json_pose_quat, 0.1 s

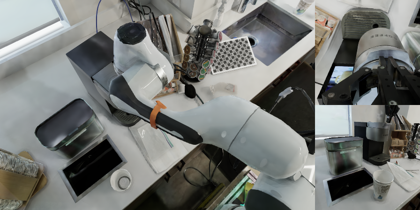R 655 55 342, 24 1 -97, -11 99 -2, 6. Camera 262 240 1015, 34 -30 -89, -65 -76 0
{"arm": {"position": [0.655, 0.055, 0.342], "rotation": [0.118, -0.058, 0.991, -0.002], "gripper": 0.006}}

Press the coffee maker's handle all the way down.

{"arm": {"position": [0.650, 0.057, 0.336], "rotation": [0.118, -0.061, 0.991, 0.007], "gripper": 0.007}}
